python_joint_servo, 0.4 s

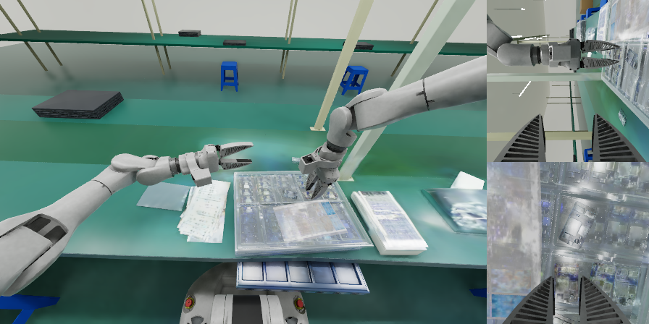R joints 69 -46 -149 -109 36 -27 43, 460 -264 86, 0 0 -100, 98 20 0, 37. L joints 29 45 30 -79 57 -60 19, 515 -1 243, 28 -96 0, 0 0 -100, 71. Base. Camera 53 25 650, 72 -1 -70, 0 -100 2
right.servo_j([1.210, -0.806, -2.599, -1.908, 0.632, -0.479, 0.755])
right.gripper.move(0.037)
left.servo_j([0.512, 0.791, 0.530, -1.370, 1.002, -1.054, 0.340])
left.gripper.move(0.071)
base.move(0.000, 0.000, 0.000)

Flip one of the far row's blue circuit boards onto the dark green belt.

right.servo_j([1.206, -0.806, -2.599, -1.905, 0.630, -0.477, 0.754])
right.gripper.move(0.032)
base.move(0.000, 0.000, -0.001)
